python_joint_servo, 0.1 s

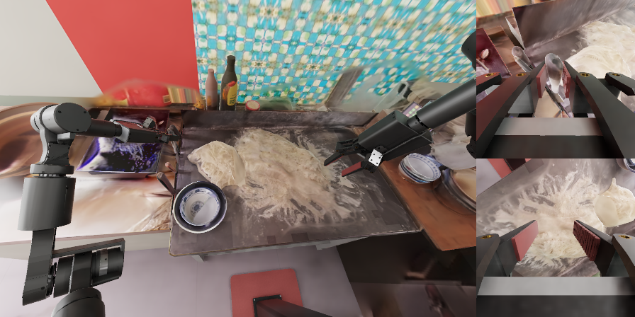R joints -10 67 63 -89 73 118 -74, 418 -54 250, 11 20 -97, 48 84 23, 59. L joints 55 56 -110 -74 -64 83 24, 654 494 132, 49 -52 -70, -60 -78 16, 22. Camera 163 332 691, 55 -14 -82, -10 -99 10
right.servo_j([-0.178, 1.173, 1.091, -1.561, 1.266, 2.066, -1.289])
right.gripper.move(0.059)
left.servo_j([0.958, 0.981, -1.912, -1.287, -1.120, 1.440, 0.416])
left.gripper.move(0.022)

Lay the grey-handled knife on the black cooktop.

right.gripper.move(0.060)
left.servo_j([0.876, 0.903, -1.897, -1.300, -1.156, 1.516, 0.348])
left.gripper.move(0.000)
